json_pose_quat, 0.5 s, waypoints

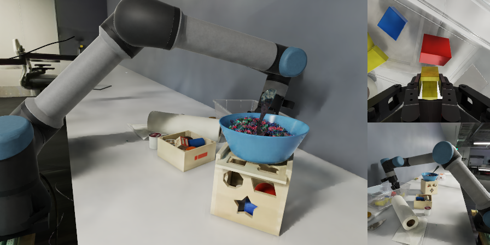R 712 -44 52, -33 -8 -94, 23 -97 0, 28. Camera 126 -626 350, 43 85 -31, 90 -44 5
{"arm": {"position": [0.712, -0.044, 0.052], "rotation": [0.019, 0.978, 0.115, -0.172], "gripper": 0.028}}

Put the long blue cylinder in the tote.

{"arm": {"position": [0.711, -0.044, 0.077], "gripper": 0.042}}
